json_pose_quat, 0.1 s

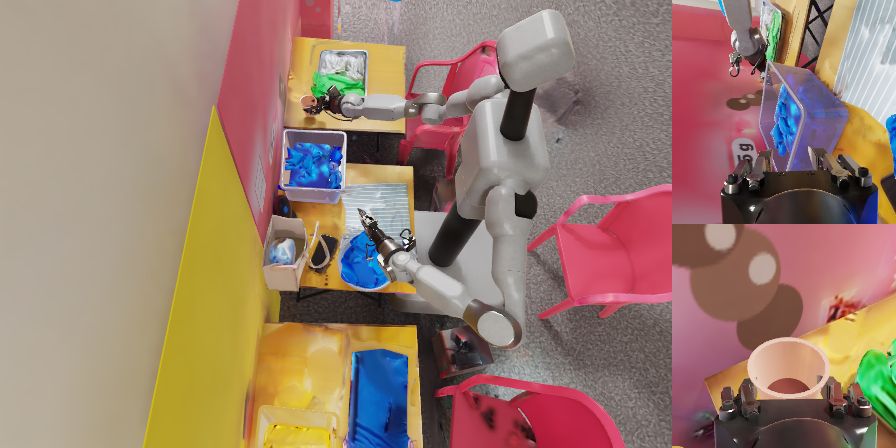R 676 -597 70, 72 -43 -55, -51 -86 1, 63. L 412 86 279, 47 -81 -35, -22 28 -93, 40. Camera 468 826 1669, 2 -45 -89, -100 -6 1
{"right": {"position": [0.676, -0.597, 0.070], "rotation": [0.127, 0.850, -0.231, 0.455], "gripper": 0.063}, "left": {"position": [0.412, 0.086, 0.279], "rotation": [0.136, -0.235, 0.789, -0.551], "gripper": 0.040}}

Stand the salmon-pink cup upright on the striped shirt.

{"right": {"position": [0.669, -0.590, 0.101], "rotation": [0.127, 0.847, -0.231, 0.462], "gripper": 0.021}, "left": {"rotation": [0.137, -0.235, 0.789, -0.551]}}
